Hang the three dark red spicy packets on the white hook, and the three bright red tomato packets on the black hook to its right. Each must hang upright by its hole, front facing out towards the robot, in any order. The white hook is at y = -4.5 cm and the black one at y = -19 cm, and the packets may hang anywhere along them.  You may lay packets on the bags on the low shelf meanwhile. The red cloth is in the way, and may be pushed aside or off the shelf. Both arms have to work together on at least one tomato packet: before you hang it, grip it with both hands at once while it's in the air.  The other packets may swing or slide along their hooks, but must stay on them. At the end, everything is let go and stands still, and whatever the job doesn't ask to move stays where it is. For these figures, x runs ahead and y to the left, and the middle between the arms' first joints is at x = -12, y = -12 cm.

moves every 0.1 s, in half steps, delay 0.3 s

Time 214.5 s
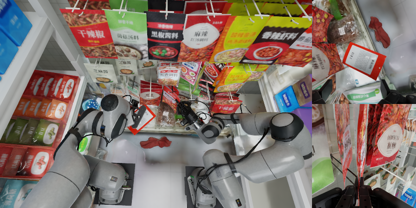C563 R536735379436473572425503434005e636655292 L469720344514596526455530416090e420629217

R503514535
R500514538
R499514540
R499512534
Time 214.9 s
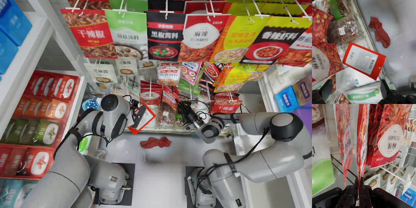C563 R536735379436472572425503434005e637656293 L469720344514596526455530416090e420629217

R498512527
R498510521
R498510518
R498510518
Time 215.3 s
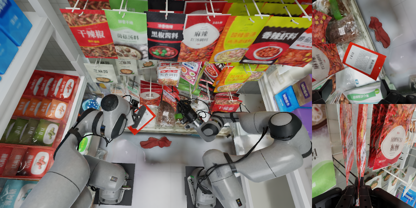C563 R536736382436472572425504434005e637657294 L469720344514596526455530416090e420629217

R498510518
R498508515
R498506513
R497504506
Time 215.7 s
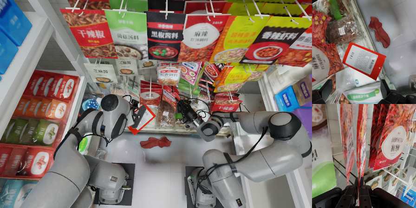C563 R536736383436472572425504434005e637658294 L469720344514596526455530416090e420629217

hold
hold
R499500496
R499500496
